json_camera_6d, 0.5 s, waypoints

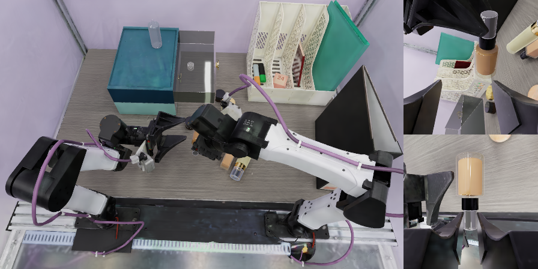R -10 38 702, -30 -4 95, 83 48 29, 18. L -61 -11 735, 99 8 -9, 0 73 68, 65. Camera 834, 1 -48 -88
{"right": {"position": [-0.010, 0.038, 0.702], "rotation": [0.465, -0.879, 0.107, 0.832, 0.475, 0.285], "gripper": 0.018}, "left": {"position": [-0.061, -0.011, 0.735], "rotation": [-0.118, 0.678, -0.726, 0.003, 0.731, 0.682], "gripper": 0.065}}

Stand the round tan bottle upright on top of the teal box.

{"right": {"position": [-0.016, 0.025, 0.683], "rotation": [0.503, -0.859, 0.100, 0.799, 0.506, 0.325], "gripper": 0.000}, "left": {"position": [-0.061, -0.008, 0.737], "rotation": [-0.119, 0.666, -0.737, -0.003, 0.742, 0.671], "gripper": 0.066}}
